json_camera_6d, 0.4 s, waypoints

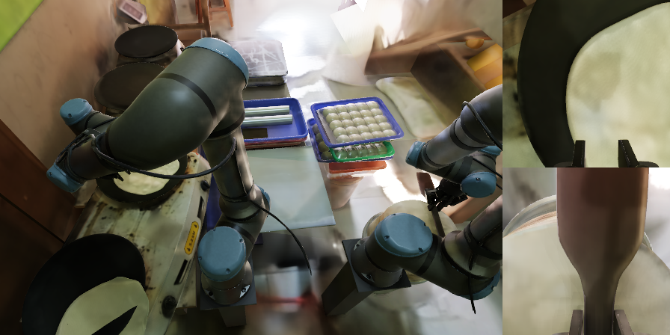R 670 146 1037, 0 67 74, 99 8 -7, 26. L -447 25 993, 3 55 84, 56 -70 44, 28. Camera 1013, 0 -61 -80
{"right": {"position": [0.670, 0.146, 1.037], "rotation": [0.105, -0.734, 0.671, 0.995, 0.080, -0.067], "gripper": 0.026}, "left": {"position": [-0.447, 0.025, 0.993], "rotation": [-0.828, -0.458, 0.324, 0.561, -0.702, 0.439], "gripper": 0.028}}

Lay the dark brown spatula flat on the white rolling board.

{"right": {"position": [0.645, 0.107, 1.048], "rotation": [0.016, -0.739, 0.674, 1.000, 0.009, -0.013], "gripper": 0.000}, "left": {"position": [-0.447, 0.024, 0.993], "rotation": [-0.827, -0.459, 0.323, 0.561, -0.701, 0.440], "gripper": 0.028}}
